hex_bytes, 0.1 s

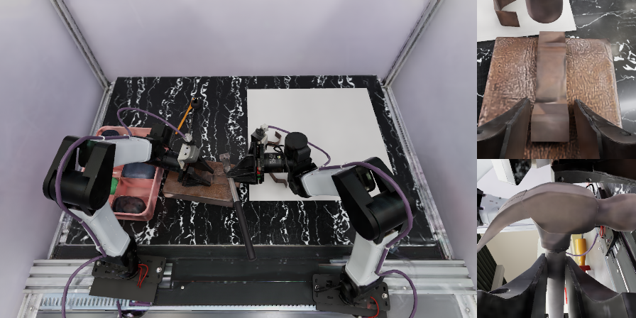R -29 687 355, -100 6 2, 6 100 -3, 17. L -105 788 400, 94 30 -15, -16 -1 -99, 42. Camera 852, -1 86 51, 100 1 0

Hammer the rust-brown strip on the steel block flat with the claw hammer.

7FE806800800800800FFF7FC7FD7F9800800800823
